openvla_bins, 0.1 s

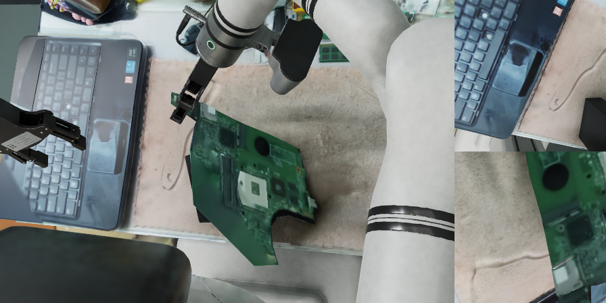R -60 -75 771, -34 38 86, -35 79 -50, 50. L -228 -3 705, 49 38 78, 86 -34 -37, 62. Camera 861, -22 -12 -97

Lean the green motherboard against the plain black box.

129 127 124 128 128 128 204 128 128 128 128 128 128 255
